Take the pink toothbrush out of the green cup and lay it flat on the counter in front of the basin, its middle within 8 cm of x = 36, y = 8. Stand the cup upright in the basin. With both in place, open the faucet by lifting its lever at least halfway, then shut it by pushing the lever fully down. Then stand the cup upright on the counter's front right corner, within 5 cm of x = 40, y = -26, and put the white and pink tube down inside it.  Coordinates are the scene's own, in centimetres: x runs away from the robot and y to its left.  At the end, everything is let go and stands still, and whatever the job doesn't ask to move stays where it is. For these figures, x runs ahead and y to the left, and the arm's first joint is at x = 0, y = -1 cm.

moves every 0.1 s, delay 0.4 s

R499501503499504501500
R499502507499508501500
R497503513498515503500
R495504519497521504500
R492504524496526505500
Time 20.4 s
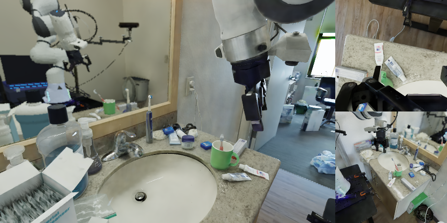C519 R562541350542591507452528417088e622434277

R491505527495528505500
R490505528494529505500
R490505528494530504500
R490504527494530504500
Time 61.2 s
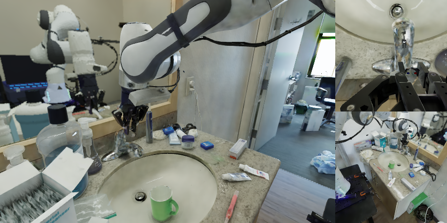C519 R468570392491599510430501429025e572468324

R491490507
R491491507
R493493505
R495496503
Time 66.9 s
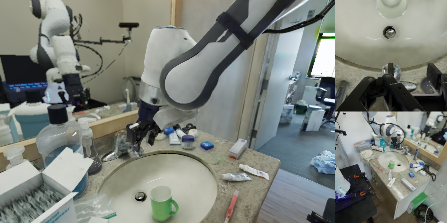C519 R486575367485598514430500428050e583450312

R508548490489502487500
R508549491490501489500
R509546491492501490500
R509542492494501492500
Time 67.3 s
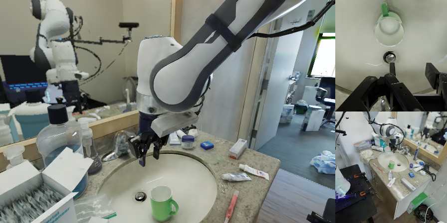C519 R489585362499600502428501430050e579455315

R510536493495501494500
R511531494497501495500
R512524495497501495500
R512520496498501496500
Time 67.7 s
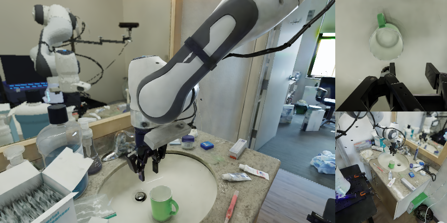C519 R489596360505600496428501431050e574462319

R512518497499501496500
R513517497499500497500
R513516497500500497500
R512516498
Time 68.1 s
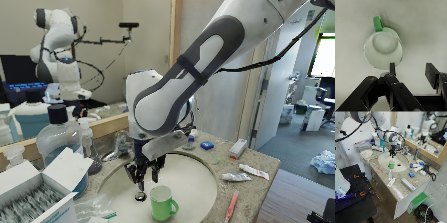C519 R489603359507600494428501431050e571466321

R512516498
R511515499
R511514500
R511512500
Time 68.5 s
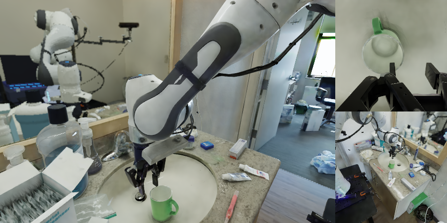C519 R489605358508599493428501431050e570468322

R511510501
R511509501
R511509501
R512509501
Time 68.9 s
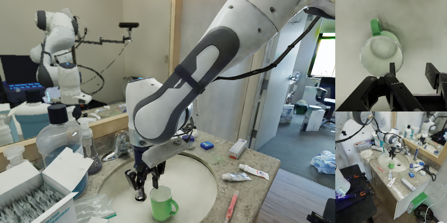C519 R489607358508599492428501431050e570468322

R511508500
R509505499
R506502498
R504499498
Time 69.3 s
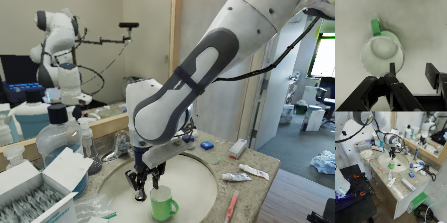C519 R490608359509599493428502431050e569469322

R502498499
R502497500
R501497500
R501497500
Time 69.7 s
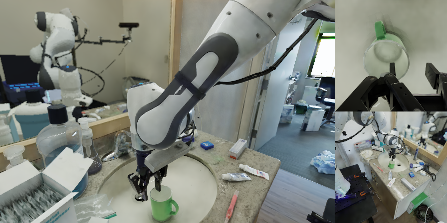C519 R492610358510599493428502431050e569469322

R501497499
R501497499
R501498499
hold
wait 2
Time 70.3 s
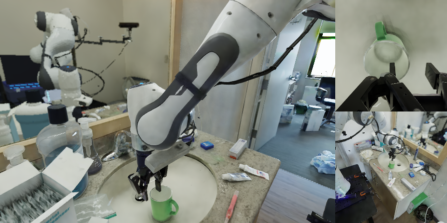C519 R492610358510599494428503431050e569469322

hold
hold
R500510499500500500495
R501519499500500500495
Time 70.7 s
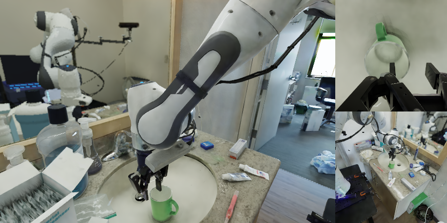C519 R492609358510599494428503431050e569469322

R501524499499500500495
R500526500
R498523501
R497519502
R495515503
R495512503
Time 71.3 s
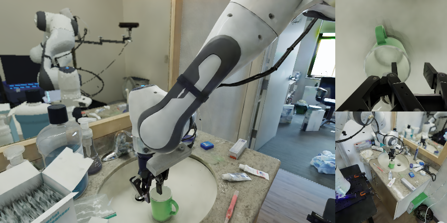C519 R494613357510599493428503431045e569470323

R494509504
R494508504
R494507504501500500460
R494507504501500500460
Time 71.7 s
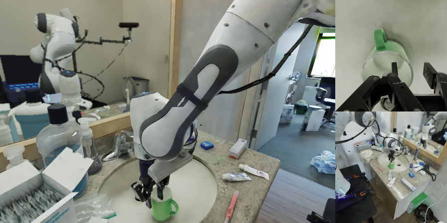C519 R494616357510599493428503431044e568472323

R494507504500500500460
R494507503500500500468
R495505503500501500479
R497504502500500500489
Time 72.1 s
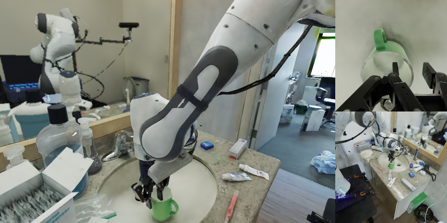C519 R494617357511599493428503431026e567472323

R499501501500500500495
R500501500500500500495
R500501500500500500495
hold
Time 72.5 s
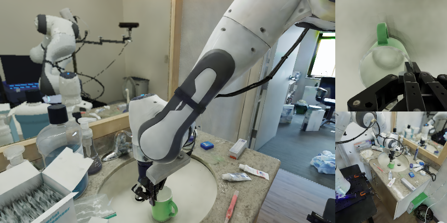C519 R493618358510599494428503431005e567473324

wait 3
R501483500
R501466500
R501454499
R503444498
R506453494
R509467491497500498495
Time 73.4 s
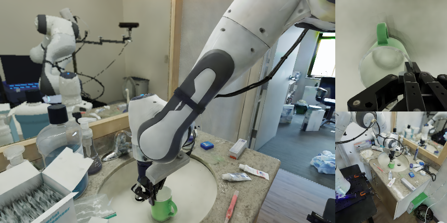C519 R492617358509599494428503431005e567472323

R511481489497501498495
R512490489496501499495
R511492489496501499495
R510491490496501499495
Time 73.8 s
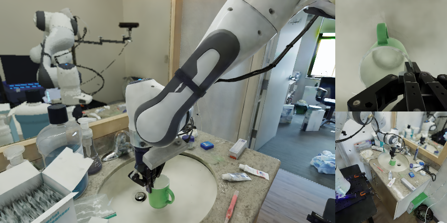C519 R490605360509600497428504431005e569468321

R508490492
R506490495
R504493497
R502497499
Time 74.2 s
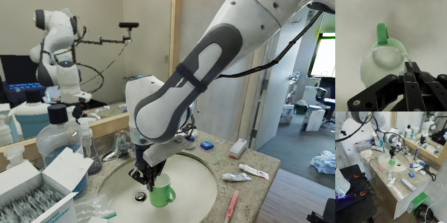C519 R491605359510599495427504432005e570466321

hold
R499503500
R498503500
R498503501
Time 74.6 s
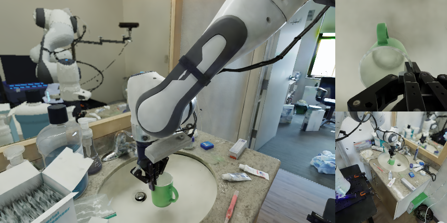C519 R493602358510599493427503432005e572465320

R498502501
R498502501
R498502501
R498502501
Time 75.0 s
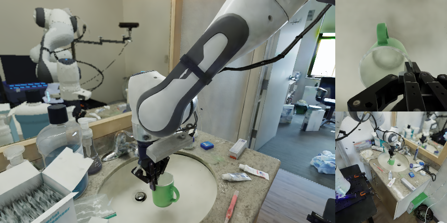C519 R493602357510599493427503431005e572464320

R498502501
R498502501
R497502501
R497502502
R497501502
R497500502
R498500501
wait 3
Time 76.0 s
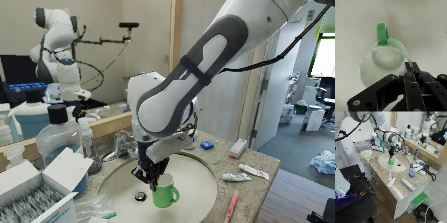C519 R493603357510599493427502431005e572465320

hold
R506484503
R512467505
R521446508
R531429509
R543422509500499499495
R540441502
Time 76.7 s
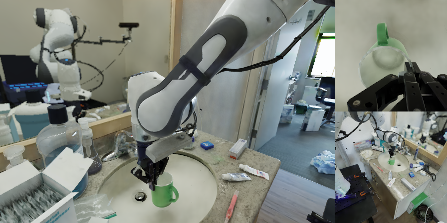C519 R493601358510599493427502432005e573463320

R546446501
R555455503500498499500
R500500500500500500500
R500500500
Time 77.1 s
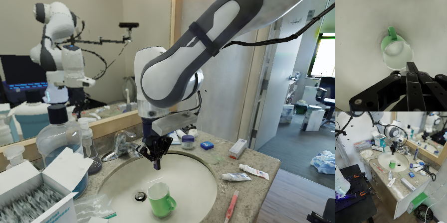C519 R498582364508599493427502431000e580455317

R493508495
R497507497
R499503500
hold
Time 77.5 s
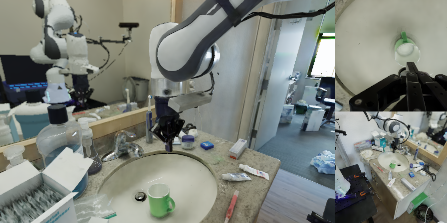C519 R503574366508600494428501431000e587449313

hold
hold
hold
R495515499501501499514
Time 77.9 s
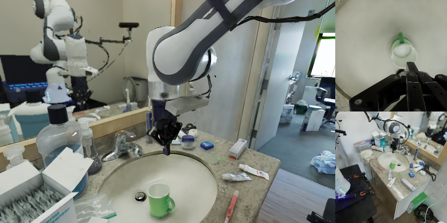C519 R502576366508599493428501431000e585451314

R490528497501501499509
R490528498501500499507
R487535499501500499511
R485538501501500499514
R483541502502500499511
R482545502502500499514
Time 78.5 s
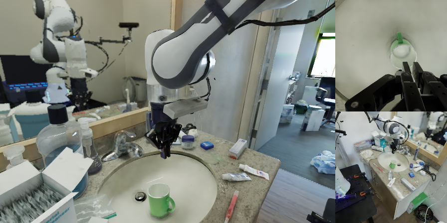C519 R501580364508599493427501431009e584453316

R481547502502500498512
R482544502502500498513
R483545503502500499513
R484546503502500499508
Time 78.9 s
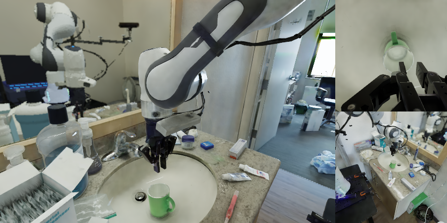C519 R496592362509599492427501432022e578459319

R488535505502500499508
R493532506
R496530506
R499526506
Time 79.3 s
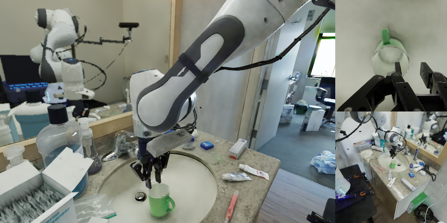C519 R491607360510599491427501432043e571468323

R501523505
R501517505
R501512506
R500508506
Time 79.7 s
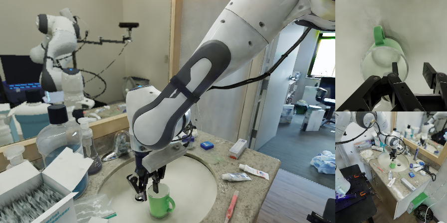C519 R490615360510599491426501432043e567474325

R500505506
R500503505
R500502505
R501501505
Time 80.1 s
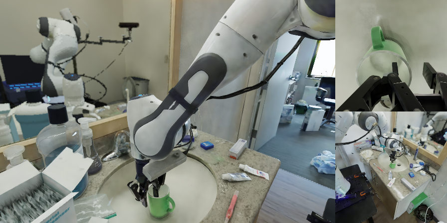C519 R491620360510599491426501432043e566477326

R501501505
R501501504502499500460
R501501502501500500460
R501500501501500500460
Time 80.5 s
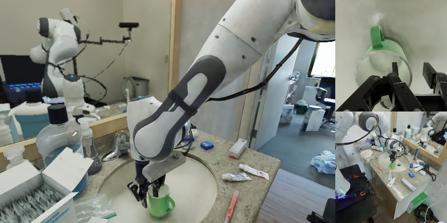C519 R491620361510599492427502432043e565478326

R501500500500500500470
R501500500500500500480
R501500499500500500490
R501500499500500500495
